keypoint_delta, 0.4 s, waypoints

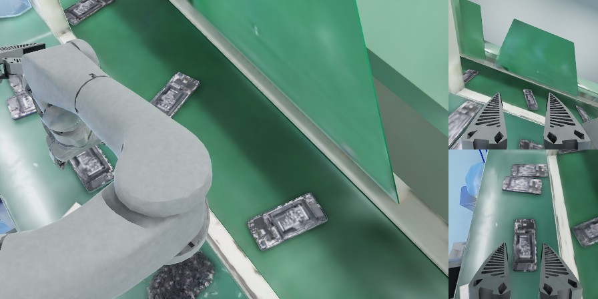R -314 781 479, -21 94 27, 81 1 59, 93. L -362 633 630, 74 39 54, 66 -33 -67, 119. Camera 834, 0 85 53, 100 0 0

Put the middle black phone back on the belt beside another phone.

R503502501497501499504499504
